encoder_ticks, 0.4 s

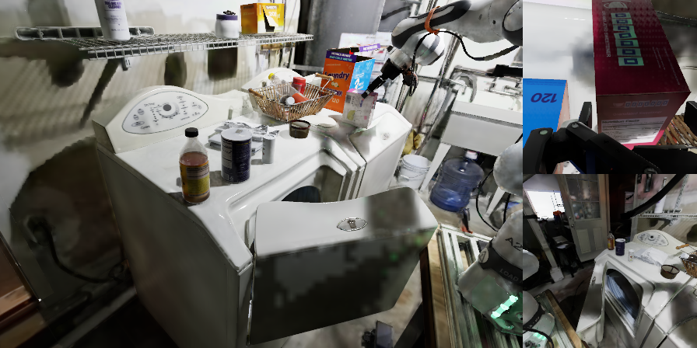R joints -83 33 26 -85 17 132 -62, 435 -646 135, 51 -7 -86, 15 99 1, 83. Camera 355 615 427, 34 -78 -52, -90 -43 7
1108,2418,2347,1078,2239,3555,1337,83

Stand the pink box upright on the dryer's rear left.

1126,2439,2335,1100,2216,3559,1348,83
